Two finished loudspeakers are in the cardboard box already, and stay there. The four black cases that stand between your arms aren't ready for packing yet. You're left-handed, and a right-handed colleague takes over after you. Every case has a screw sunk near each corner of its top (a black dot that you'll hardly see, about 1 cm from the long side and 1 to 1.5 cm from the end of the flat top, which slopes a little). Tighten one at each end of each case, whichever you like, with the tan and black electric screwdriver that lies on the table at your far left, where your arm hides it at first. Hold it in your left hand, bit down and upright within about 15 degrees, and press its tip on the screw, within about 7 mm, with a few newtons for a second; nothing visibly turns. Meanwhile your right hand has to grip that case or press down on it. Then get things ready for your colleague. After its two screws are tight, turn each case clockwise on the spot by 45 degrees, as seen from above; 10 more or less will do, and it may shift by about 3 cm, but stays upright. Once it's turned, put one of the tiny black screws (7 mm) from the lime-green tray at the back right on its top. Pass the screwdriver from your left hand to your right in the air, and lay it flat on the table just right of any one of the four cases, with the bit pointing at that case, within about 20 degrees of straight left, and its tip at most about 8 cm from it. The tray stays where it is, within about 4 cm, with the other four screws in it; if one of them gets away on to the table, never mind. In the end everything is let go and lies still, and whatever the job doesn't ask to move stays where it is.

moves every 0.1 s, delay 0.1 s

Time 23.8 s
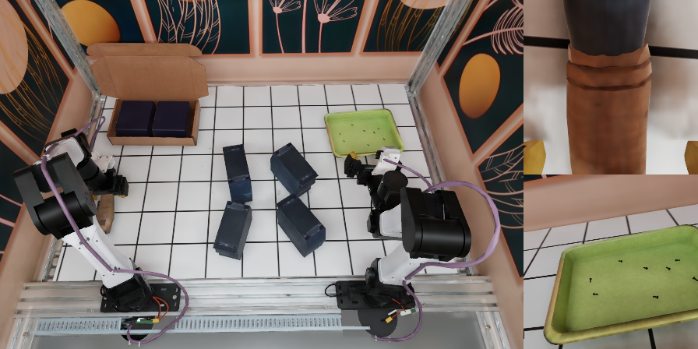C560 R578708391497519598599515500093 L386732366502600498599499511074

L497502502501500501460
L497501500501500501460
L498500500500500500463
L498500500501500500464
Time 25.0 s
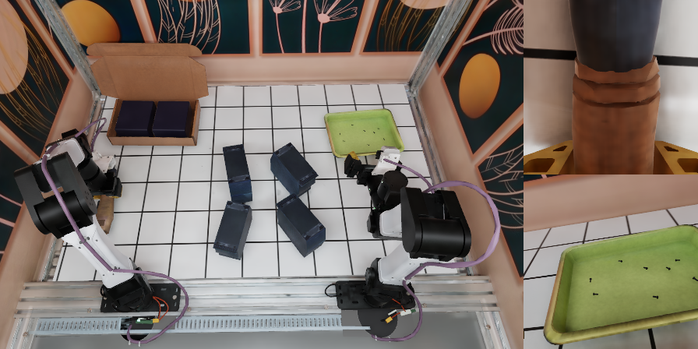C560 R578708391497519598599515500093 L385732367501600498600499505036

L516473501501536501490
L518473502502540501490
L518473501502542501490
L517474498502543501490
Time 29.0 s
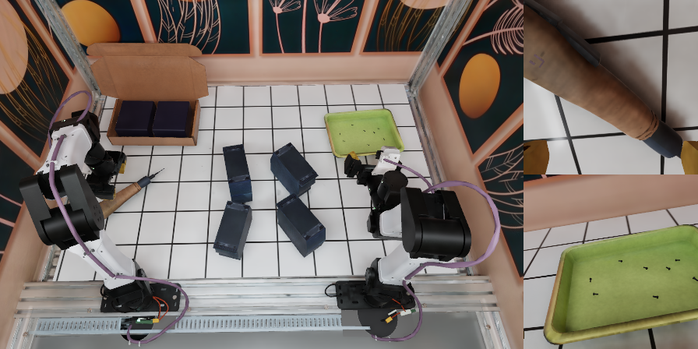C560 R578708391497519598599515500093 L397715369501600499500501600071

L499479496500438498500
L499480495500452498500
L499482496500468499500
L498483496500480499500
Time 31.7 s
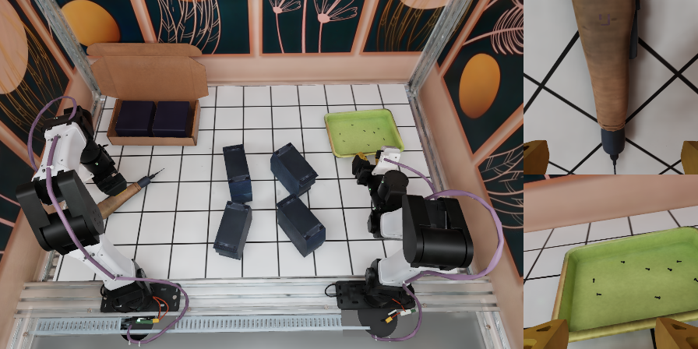C560 R576704389495518598599515503035 L397711367503600500435502576071

R450473471494479494475 L501553502503497498500
R447480469490478493493 L499551505504497499500
R447481470489477492500 L497548507503497499500
R448478470489478492500 L497542506502497500500
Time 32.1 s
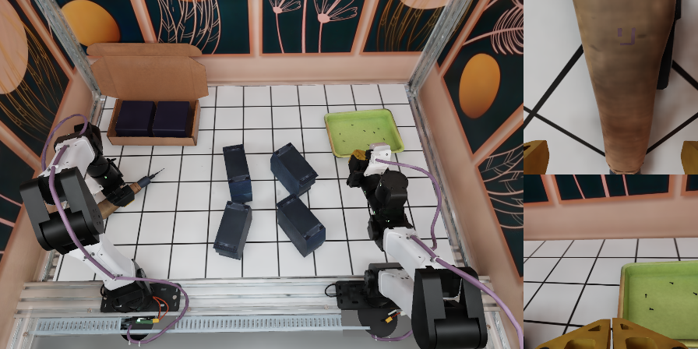C560 R561690381476515596597510522000 L399724366505600502435502576071

R449477468489478492500 L497536504
R449481467490478491500 L498528502
R450484466491478491500 L499523500
R449494464492477491500 L499520498498499499460
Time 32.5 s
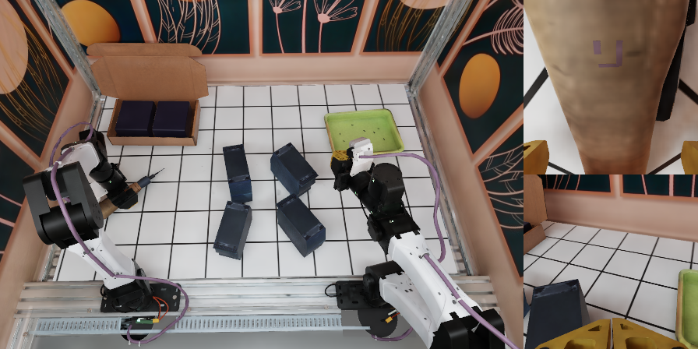C560 R544681372456523587590506544000 L398730368504600505434499575071

R450498464494478491500 L500518495497499499460
R450500464496478492500 L502511494497499499460
R451499466498479492500 L502503495498500499465
R452499469499480493500 L505486495498502499465
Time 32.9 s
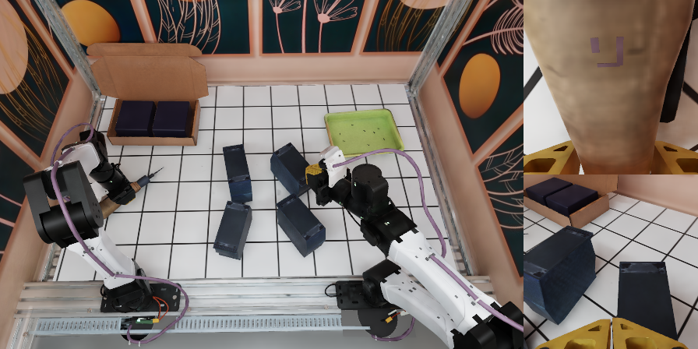C560 R526682360436533569574504567000 L398731368505600505434499575035

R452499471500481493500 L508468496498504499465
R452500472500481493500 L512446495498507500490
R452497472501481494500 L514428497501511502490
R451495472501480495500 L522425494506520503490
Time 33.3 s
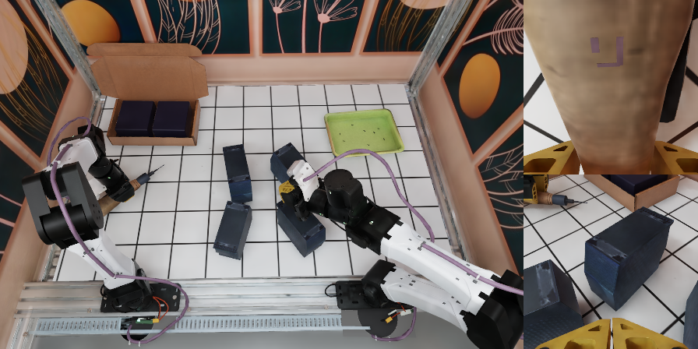C560 R510686349424542550556503583000 L400723368507600504435502576035

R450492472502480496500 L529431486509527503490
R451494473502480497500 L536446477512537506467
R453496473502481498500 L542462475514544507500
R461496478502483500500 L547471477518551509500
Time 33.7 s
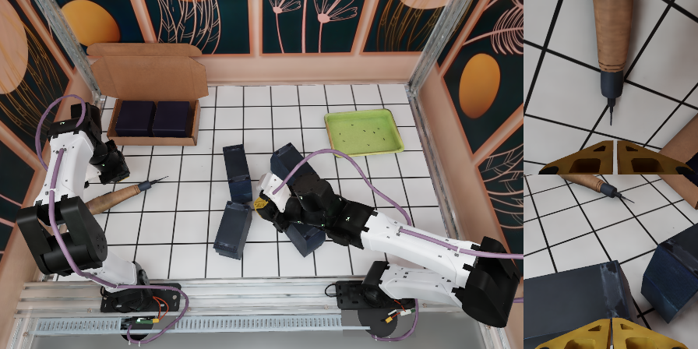C560 R496688341419548534540502592000 L407701369504598517453487587000

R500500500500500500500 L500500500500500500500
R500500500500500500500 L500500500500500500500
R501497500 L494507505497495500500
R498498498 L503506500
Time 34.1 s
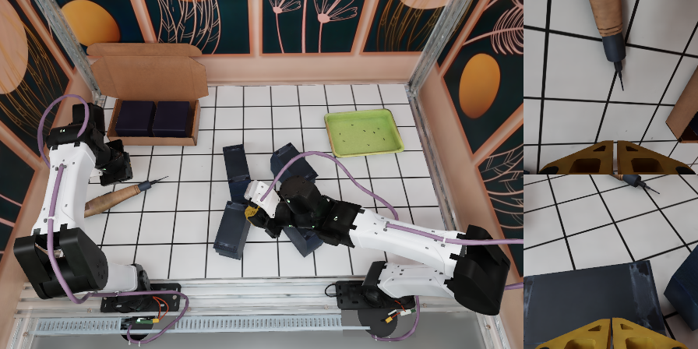C560 R491692336419553526532502595000 L414693366506596527474476593000

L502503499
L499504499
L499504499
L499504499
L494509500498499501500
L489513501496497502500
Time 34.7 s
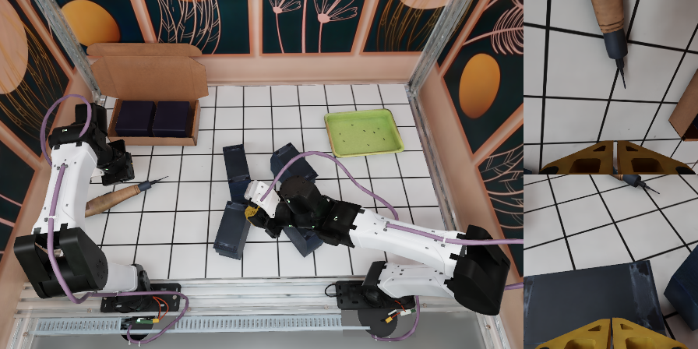C560 R491692336419553526532502595000 L415693366506596527475476594000

L476523503490492502540
R499498499 L464533505485488503540
L455542506480485503540
L453539507480484504533
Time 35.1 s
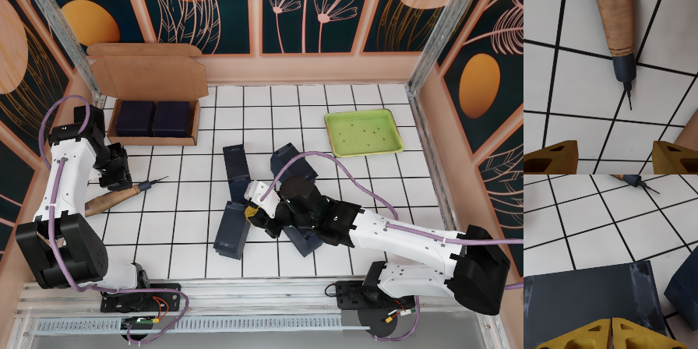C560 R491692336419553526532502595000 L409700365504599517469485594042

L461527507485487504525
L470519504489490503509
L482510500492493502500
L489506499495495501500
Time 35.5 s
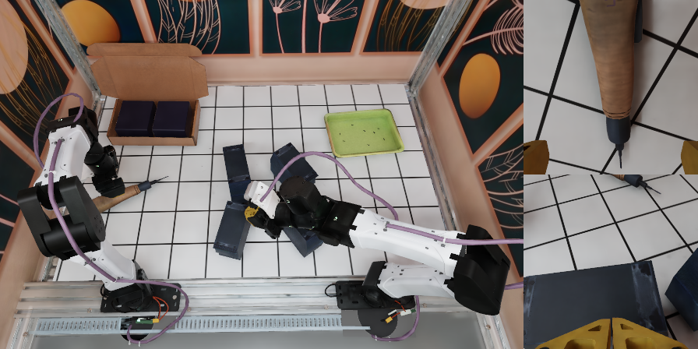C560 R491692336419553526531502595000 L399709367500600504459497591071

L493504498495497501500
L494504497495497500500
L494504497496497500500
L495504498496497500500
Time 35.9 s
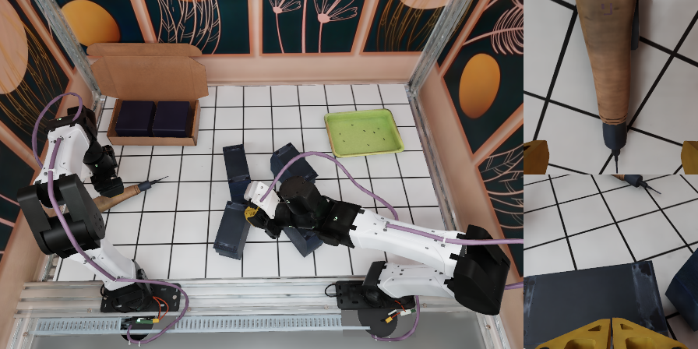C560 R491692336419553526531502595000 L398709368500600503458497591071

L496504497496498500500
L498503498497499500500
L499501498
hold
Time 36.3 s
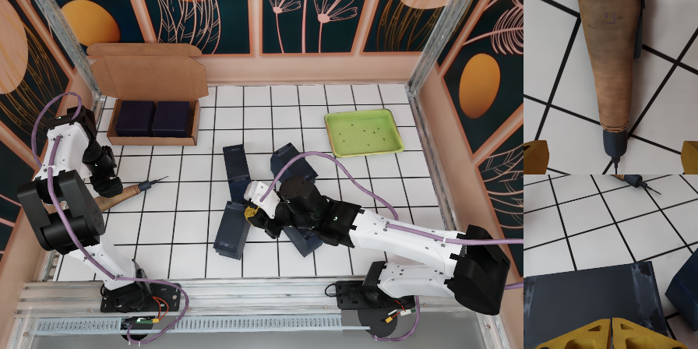C560 R491692336419553526531502595000 L397710367500600500456500590071

hold
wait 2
R497499499500499501500 L500505501
R495498498501498501500 L499511501501500499500
R488496496501495502500 L499524501501499497500
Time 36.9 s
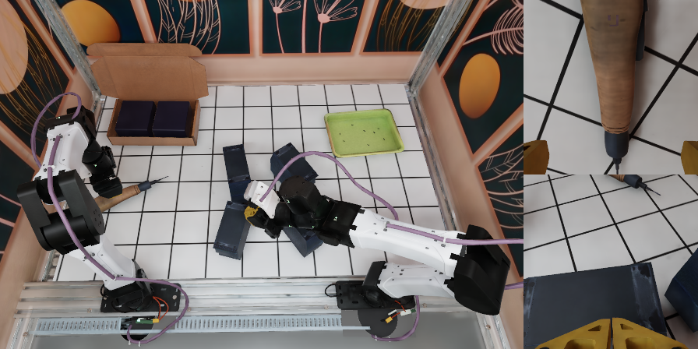C560 R490692336419553526531502595000 L397710367500600499456501590071

R483494494502493503500 L498536501502499495500
R482495494502493503500 L500548502503499494500
R483494494503493504500 L501551505505500494500
R487492496503494505500 L502546510507501495500
